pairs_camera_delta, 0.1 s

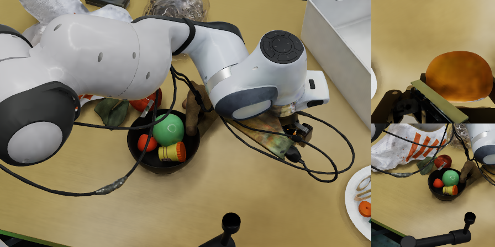R 205 22 1202, 14 43 89, -75 -53 38, 71. Camera 1124, 0 -59 -81

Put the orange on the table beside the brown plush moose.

position x=+36 y=+8 z=+29 rotation rx=+0.5 ry=+0.3 rz=-0.8 grip=-40
